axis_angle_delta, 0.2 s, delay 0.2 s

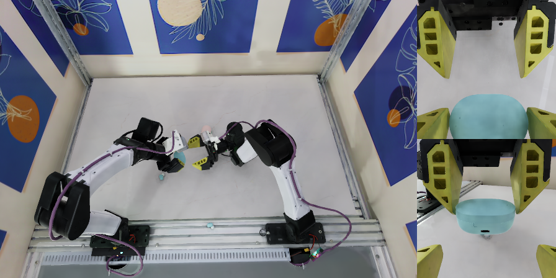R 277 58 84, -33 95 0, 95 33 -1, 76. L 258 102 108, 20 -62 -76, -95 -32 1, 59. Camera -179 -9 961, 52 0 -86, -2 -100 -1

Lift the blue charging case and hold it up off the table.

right position: 0.0 0.0 -0.1; gripper: 7.7
left position: 0.2 0.0 0.3; rotation: -0.28 -0.83 0.49 0.6; gripper: 5.3
